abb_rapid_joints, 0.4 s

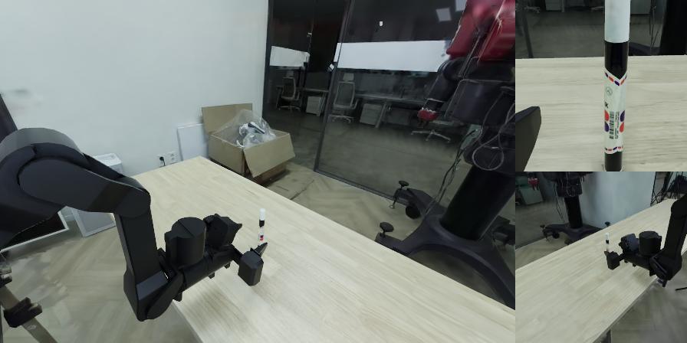R joints -3 141 48 84 0 0, 509 -27 85, 99 -6 -16, -6 -100 -1, 86. Camera 219 -275 462, 69 56 -45, 65 -76 5
MoveAbsJ [-3.0,141.3,48.1,83.8,0.2,0.3], vmax, fine, tool0;
g_MoveTo 86.0;

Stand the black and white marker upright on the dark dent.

MoveAbsJ [-3.0,137.2,43.4,84.3,0.1,0.3], vmax, fine, tool0;
